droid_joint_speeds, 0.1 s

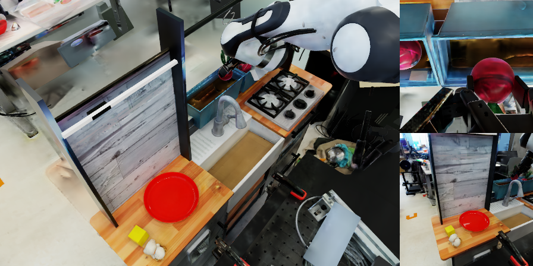R joints -31 53 7 -85 29 162 -55, 737 -326 207, 49 3 -87, -4 100 1, 49. Camera 219 348 916, 43 -44 -79, -72 -70 0

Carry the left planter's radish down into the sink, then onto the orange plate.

[-0.52, -0.37, 0.39, -0.55, 0.12, -0.11, -0.61, 0.89]
